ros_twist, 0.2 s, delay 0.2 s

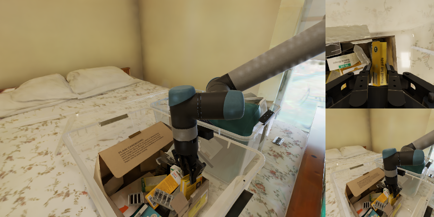R 418 445 132, -16 -2 -99, -98 8 16, 23. Camera 187 765 561, 68 -60 -42, -67 -74 -1

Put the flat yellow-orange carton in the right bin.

twist: {linear: {x: 0.023, y: 0.001, z: 0.166}, angular: {x: 0.00, y: 0.00, z: 0.00}}
gripper: {position: 0.023}
